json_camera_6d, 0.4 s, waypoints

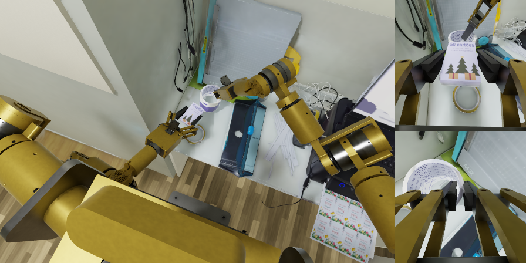R 92 -169 985, -19 -14 97, 85 -51 10, 10. L -18 -67 908, 52 -53 67, 82 53 -21, 54. Camera 989, 0 -37 -93
{"right": {"position": [0.092, -0.169, 0.985], "rotation": [-0.486, -0.848, -0.214, 0.853, -0.513, 0.096], "gripper": 0.010}, "left": {"position": [-0.018, -0.067, 0.908], "rotation": [0.241, -0.658, -0.713, 0.819, 0.533, -0.215], "gripper": 0.054}}

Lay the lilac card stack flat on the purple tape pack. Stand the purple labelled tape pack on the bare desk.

{"right": {"position": [0.067, -0.152, 1.000], "rotation": [-0.526, -0.825, -0.208, 0.827, -0.553, 0.100], "gripper": 0.000}, "left": {"position": [-0.018, -0.067, 0.908], "rotation": [0.240, -0.659, -0.713, 0.819, 0.531, -0.215], "gripper": 0.013}}
